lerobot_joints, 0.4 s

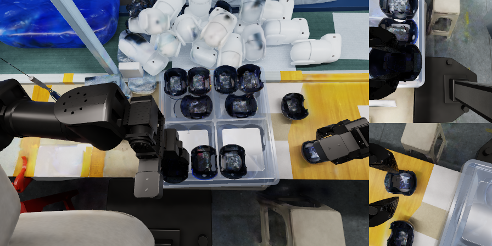R joints -27 -104 60 -94 5 -24 49, 260 -584 131, 0 -1 -100, 94 33 0, 49. L joints -61 10 -85 -111 -19 11 -90, 201 -142 169, -24 -14 -96, -5 99 -14, 39. Camera 149 -200 789, 27 5 -96, 1 -100 -5
{"right_j1.pos": -26.7, "right_j2.pos": -104.4, "right_j3.pos": 59.8, "right_j4.pos": -94.1, "right_j5.pos": 5.4, "right_j6.pos": -23.8, "right_j7.pos": 49.0, "right_grip.pos": 53, "left_j1.pos": -61.1, "left_j2.pos": 10.4, "left_j3.pos": -85.1, "left_j4.pos": -111.3, "left_j5.pos": -19.5, "left_j6.pos": 11.1, "left_j7.pos": -90.4, "left_grip.pos": 42}

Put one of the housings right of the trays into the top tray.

{"right_j1.pos": -25.2, "right_j2.pos": -95.8, "right_j3.pos": 61.0, "right_j4.pos": -81.6, "right_j5.pos": 3.8, "right_j6.pos": -22.3, "right_j7.pos": 48.2, "right_grip.pos": 53, "left_j1.pos": -63.2, "left_j2.pos": 10.7, "left_j3.pos": -86.5, "left_j4.pos": -111.6, "left_j5.pos": -18.5, "left_j6.pos": 11.8, "left_j7.pos": -89.5, "left_grip.pos": 27}
